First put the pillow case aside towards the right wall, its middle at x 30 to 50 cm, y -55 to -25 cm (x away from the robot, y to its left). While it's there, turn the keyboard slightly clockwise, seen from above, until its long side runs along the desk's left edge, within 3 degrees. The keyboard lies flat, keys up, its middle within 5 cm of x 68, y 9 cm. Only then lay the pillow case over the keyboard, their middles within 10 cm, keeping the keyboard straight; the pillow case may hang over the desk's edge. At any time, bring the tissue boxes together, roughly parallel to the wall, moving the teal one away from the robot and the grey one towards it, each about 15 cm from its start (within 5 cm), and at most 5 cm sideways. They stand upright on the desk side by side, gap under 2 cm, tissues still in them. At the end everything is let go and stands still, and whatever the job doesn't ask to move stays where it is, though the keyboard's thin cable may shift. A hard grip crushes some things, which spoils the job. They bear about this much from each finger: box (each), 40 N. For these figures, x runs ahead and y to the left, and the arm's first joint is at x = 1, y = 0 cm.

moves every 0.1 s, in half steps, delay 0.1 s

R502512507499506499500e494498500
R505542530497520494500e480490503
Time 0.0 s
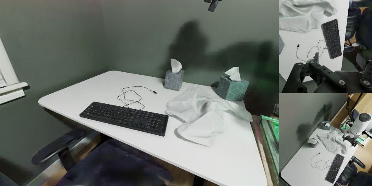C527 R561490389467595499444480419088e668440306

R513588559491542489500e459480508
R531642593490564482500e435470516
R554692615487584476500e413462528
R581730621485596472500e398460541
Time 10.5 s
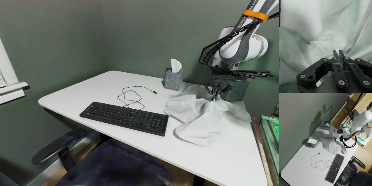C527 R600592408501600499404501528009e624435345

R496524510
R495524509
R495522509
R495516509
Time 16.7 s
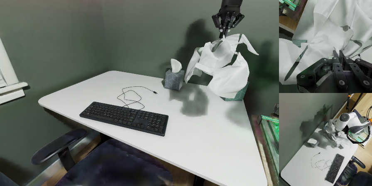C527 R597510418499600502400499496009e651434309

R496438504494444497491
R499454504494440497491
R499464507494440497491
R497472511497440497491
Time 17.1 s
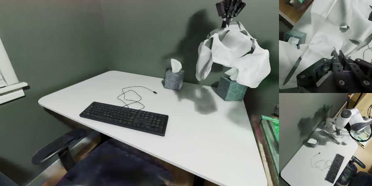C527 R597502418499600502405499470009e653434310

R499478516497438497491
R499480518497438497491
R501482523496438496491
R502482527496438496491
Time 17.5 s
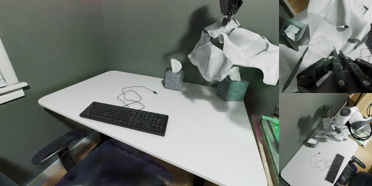C527 R598500421499600502417500444009e654434312

R505484538496440496491
R508486549496440496491
R511492558496440496491
R512498561496438496491
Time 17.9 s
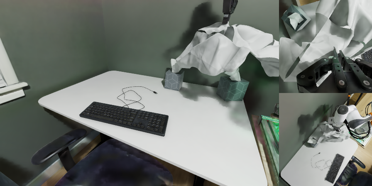C527 R601499427499600502436501424009e653434317

R509514558497444497491
R506528552497448497491
R498552542499464499491
R494572533500476497491
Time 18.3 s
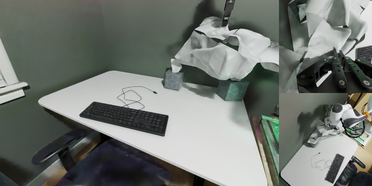C527 R604503433500600500455500411009e651433322

R489584523501486499491
R488596513500490500491
R487598507501492501491
R489600503501494501491
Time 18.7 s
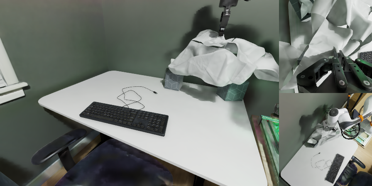C527 R604517436501600499458500409009e648432326

R487576502501494501491
R489576500501494501491
R487578502501494501491
R489588503503494503491
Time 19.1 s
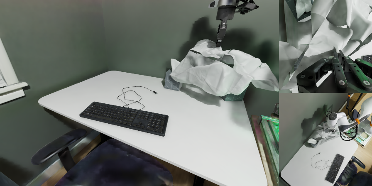C527 R604529436501600499458500409009e646432328

R489574503501494501491
R482576499500494503491
R473578496500494503491
R466588495502494504491
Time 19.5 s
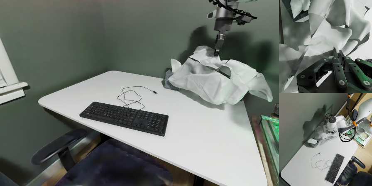C527 R604541436502600500459501409009e643432331

R469572495500496506491
R469576495
R470580497
R469590498
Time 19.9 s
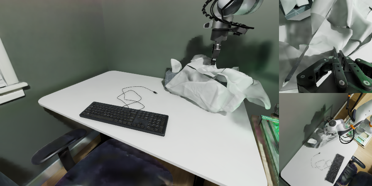C527 R602552435502600500459501409009e639432335

R474576498
R480582501
R484586502
R487596505
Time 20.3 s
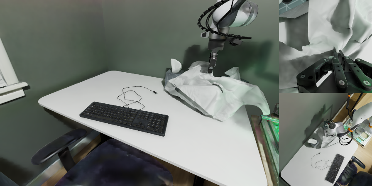C527 R600563434501600500460501409009e633433340

R490580505
R500582508
R507578513
R510576515
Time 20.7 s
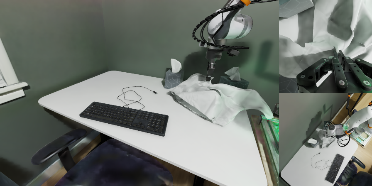C527 R600575434501600500460500408009e625435347

R513572515
R512554514
R509546514
R503536514
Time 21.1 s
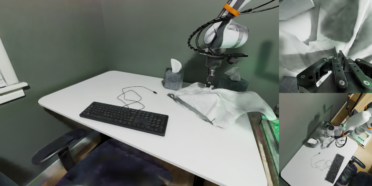C527 R603584435501600499460500408009e619438352

R500532514
R498528514
R498526514
R498524514
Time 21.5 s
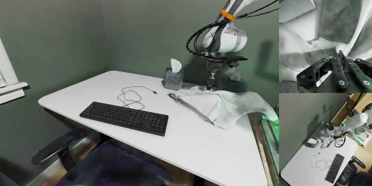C527 R605588435501600499460500408009e616439355

R498524514
R498524514
R496518513
R492514512
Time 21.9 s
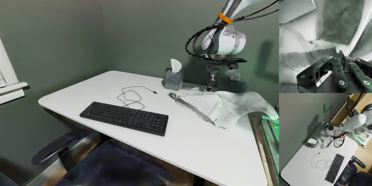C527 R606590436501600499460500408009e615440356

R490510510
R490506510
R490506510
R490506510
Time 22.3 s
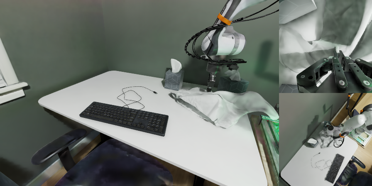C527 R606591436501600499460500408009e614441357

R492506509
R494504506
R497502503
hold
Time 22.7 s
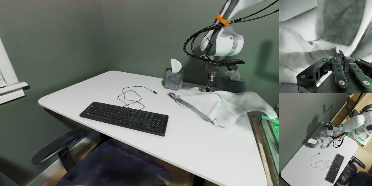C527 R605592437500600500460500408009e613442358

hold
hold
hold
R500498500500500500522
R500498500500500500522
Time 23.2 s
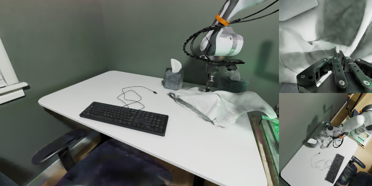C527 R605592437500600500461500408009e613442358

R499498499500500500522
R500500497499500499512
hold
hold
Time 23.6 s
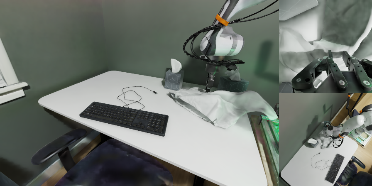C527 R605592438500600500461500408031e613442358

hold
hold
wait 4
R500472497
R501446499
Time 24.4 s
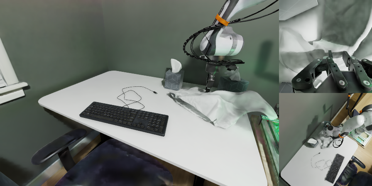C527 R605592437500600500461500408031e614441357

R500400500500502500488
R499362499502502504488
R496354496503502506471
R494362492502502507481
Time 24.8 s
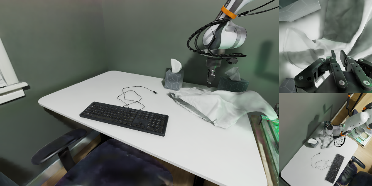C527 R605579439503600500462501408018e620437351

R495404487502502507482
R497446489500502506492
R498476490
R501494490
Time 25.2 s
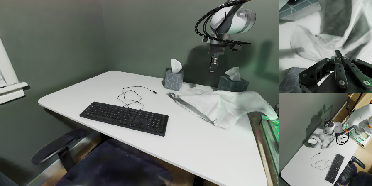C527 R605567438500600500461500408000e630434344

R501500493
R501498493
R501496496
R500496497
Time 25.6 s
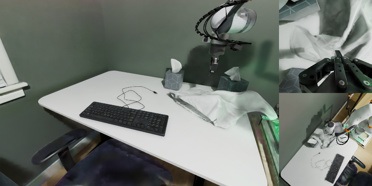C527 R605567437501600500461500408000e630434343

R499494499
R499496499
hold
hold
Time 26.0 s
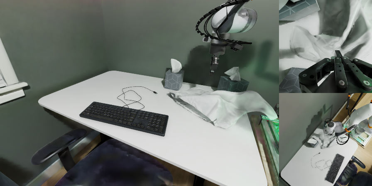C527 R605567437500600500461500408000e631433343

hold
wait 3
R483500500e492502503
R438502499503500497500e476504508
R371504491504500496500e455506513
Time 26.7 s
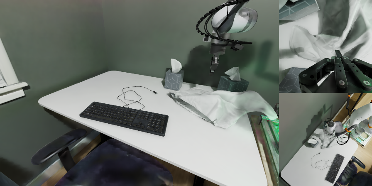C527 R603567436500600500461500408000e630433343

R300508473506502494500e428512518
R244518450506502494500e406518524
R213534419e389526530
R290536439e409524529
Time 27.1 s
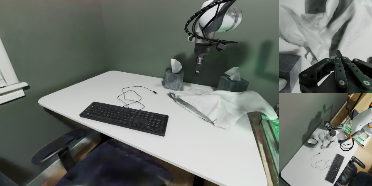C527 R570566427501600502460502408000e623434342

R297544421499502499500e409528529
R314544409e417530526
R320540399496504504500e424528522
R353536413496504504500e437526520
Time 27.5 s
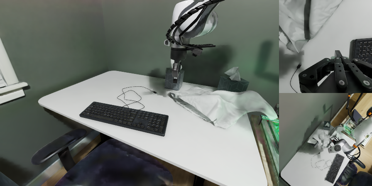C527 R540569410502600502461502408000e613436343

R410530453e454520520
R457524490
R482520510
R488516513
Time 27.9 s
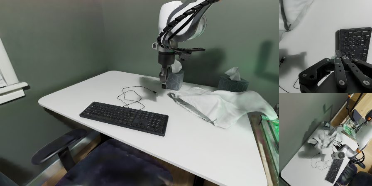C527 R531571403501600501460501408000e608438344

R488516510
R486516509
R487516507
R489514503
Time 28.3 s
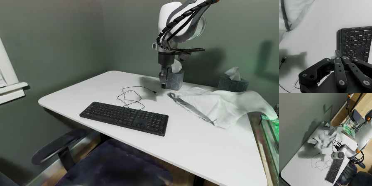C527 R530572405501600501459501409000e607438345

R490508499
R493502496
R497498494
R498496496
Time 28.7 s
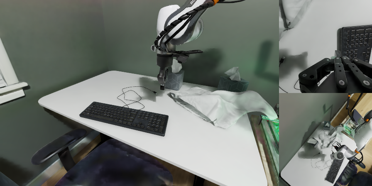C527 R529574405500600500459501409000e606439346

R503496497
R503496497
R504496498
R504496498
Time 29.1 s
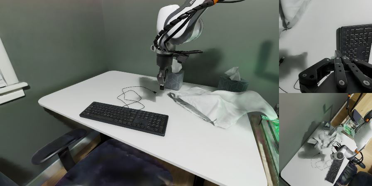C527 R528573405500600500458500409000e606439346

R504496498
R504496498
R504496498
R531496510500498500514
R559496522500498500505
R560496521
R574496526500500500504
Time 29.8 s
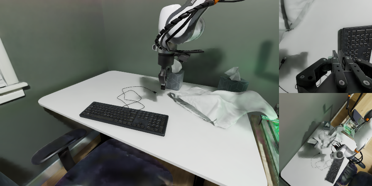C527 R533573407500600500459500409005e608439346

R580496529500500500509
R589496532500498500506
R574496526
R577496526501498501508
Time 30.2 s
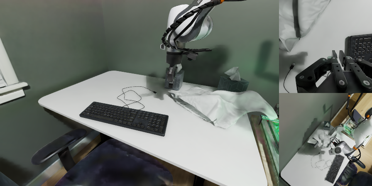C527 R544572412501600499459500409013e612437345

R577496526501500501508
R587498530501500501507
R573498525
R574496526501500501508
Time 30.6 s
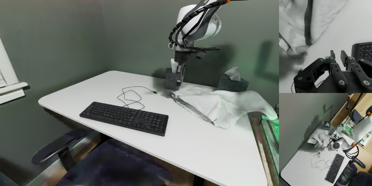C527 R556572417501600499458500409022e616436345

R576496528501498501508
R583496532501498501506
R571496526
R573496528501500501508
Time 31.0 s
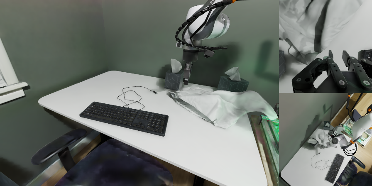C527 R567572422501600499459500409030e620435344

R576496528501500501508
R583498532501498501508
R570498528
R572498529501498501508
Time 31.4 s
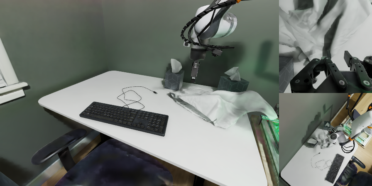C527 R578571427501600499459500409038e623434344

R570498528501500501508
R570498528501500501508
R566498527
R549498518
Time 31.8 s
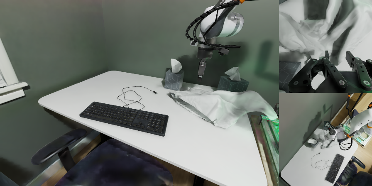C527 R588571431501600499458500409046e625434344

R539498515501498501505
R531498510501498501505
R529498511
R529498511
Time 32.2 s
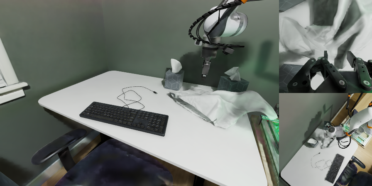C527 R594571434500600500458500409051e626434345

R526498511
R524498509
R521498509
R521498509
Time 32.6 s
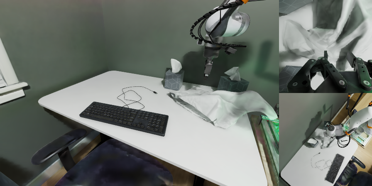C527 R597570435500600500459500409051e627434345

R517498508
R513498507
R507498504
R504500504
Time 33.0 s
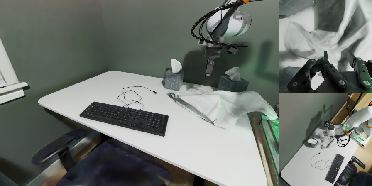C527 R599570435500600500459500409051e627434345

R503500503
R503500503
hold
hold
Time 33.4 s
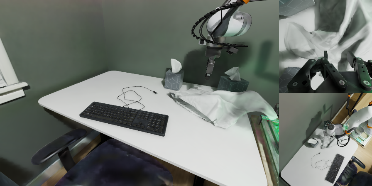C527 R599570436500600500459500409051e627434345

hold
hold
hold
hold
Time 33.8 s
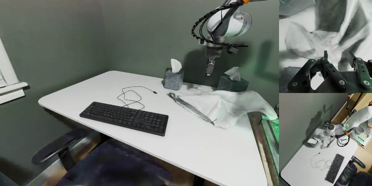C527 R599570436500600500459500409051e627434345

hold
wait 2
R504526498
R507550496
R510580495499498499500
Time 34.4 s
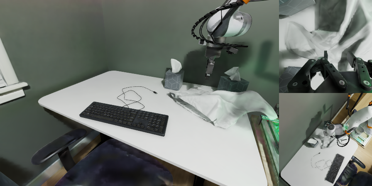C527 R599572436499600501459500409051e626435346

R513600495
R513602498
R510594501500496497500
R506582503
